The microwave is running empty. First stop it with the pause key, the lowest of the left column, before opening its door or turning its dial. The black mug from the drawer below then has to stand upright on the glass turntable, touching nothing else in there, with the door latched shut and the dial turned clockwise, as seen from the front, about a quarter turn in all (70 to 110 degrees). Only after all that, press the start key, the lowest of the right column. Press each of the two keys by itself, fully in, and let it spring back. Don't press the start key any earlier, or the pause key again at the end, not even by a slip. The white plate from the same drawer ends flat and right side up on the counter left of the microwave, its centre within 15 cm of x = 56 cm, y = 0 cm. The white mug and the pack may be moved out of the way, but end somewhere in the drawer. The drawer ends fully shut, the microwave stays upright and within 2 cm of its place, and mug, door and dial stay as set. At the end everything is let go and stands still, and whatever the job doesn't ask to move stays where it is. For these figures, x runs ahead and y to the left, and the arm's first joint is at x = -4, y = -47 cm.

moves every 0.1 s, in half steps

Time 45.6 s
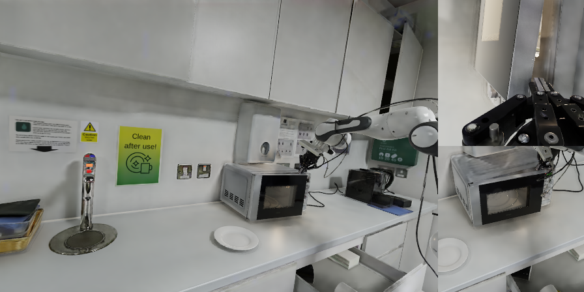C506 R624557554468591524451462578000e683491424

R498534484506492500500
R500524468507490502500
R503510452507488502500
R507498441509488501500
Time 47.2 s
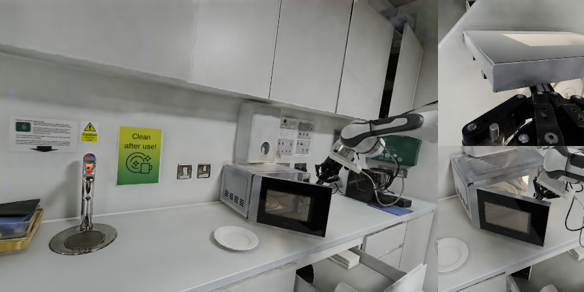C506 R623560497463592515410461517000e696487379

R448500370519438493500
R442500383517440494500
R441498403515446494500
R442498417516450496500
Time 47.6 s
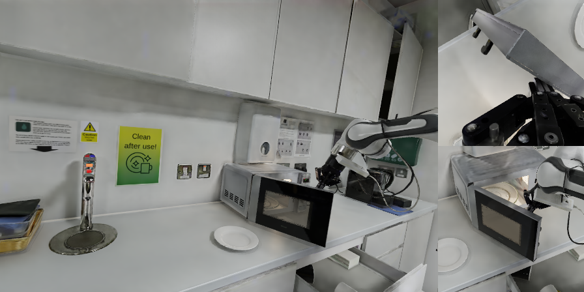C506 R615560479464592511407465489000e701490370

R440498429514452497500e527506492
R439498431514454497500e524502501
R446498444512460498500
R455498455511466496500
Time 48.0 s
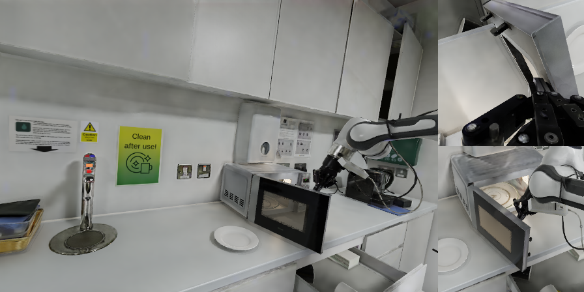C506 R606561468463593508411467469000e704491369

R496498491502472506539
R534498521492476514539
R574510547481478524535
R595520558476476533527
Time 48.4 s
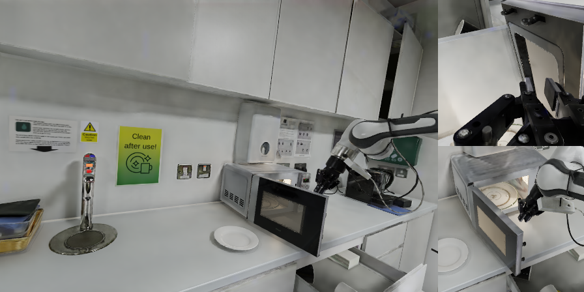C506 R613561470458591500416461462025e706491371

R587560544479478536518
R570598527486480535509
R549636505493482533500
R539658491498484529500
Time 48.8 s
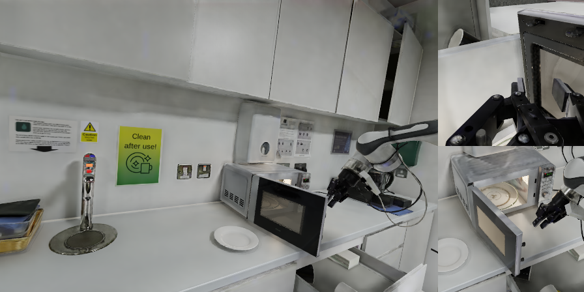C506 R626575473443581486429442460039e710490376

R538668492504486528500
R540672493506488528500
R544674498508490527500
R548676501507490525500
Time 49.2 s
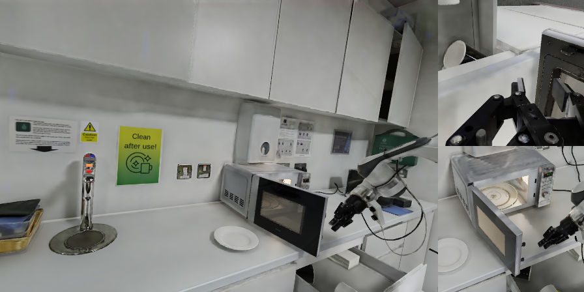C506 R632598468430569482443431457039e709488386

R541678508511494524500
R536680516515496522500
R522676524522500519500
R511672528526502518500
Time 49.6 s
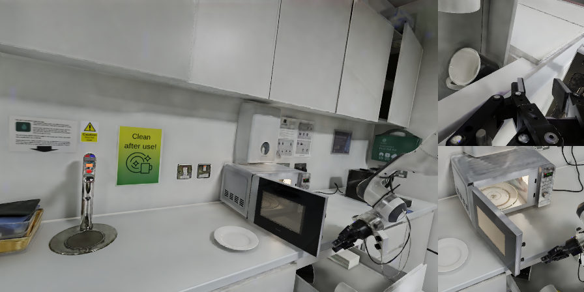C506 R635619467418556487455424453039e697487407

R498666533530506516500
R492666540532508518500
R487652544529504515500
R486642542527502513500
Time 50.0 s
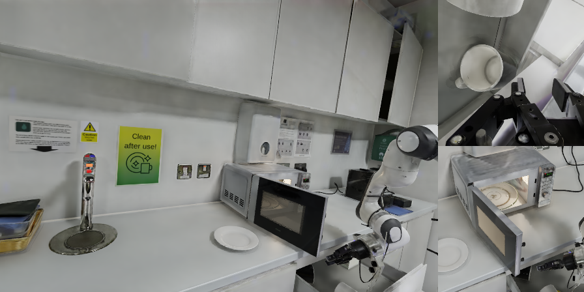C506 R631636470411545500462425445039e677495430

R485620540521498511500
R486602537519498510500
R496574529512498504500
R503552520508498499500
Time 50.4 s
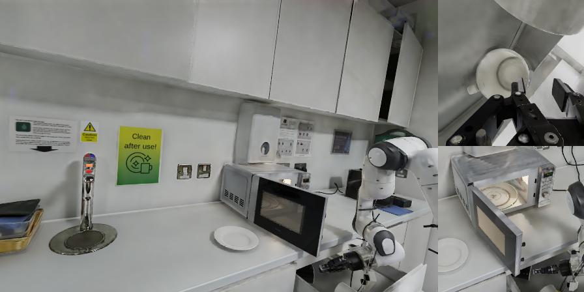C506 R628647473408539503467427441039e666507444

R508536514507498495500
R507524512507498495500
R508520510505498496500
R509520507505498496500
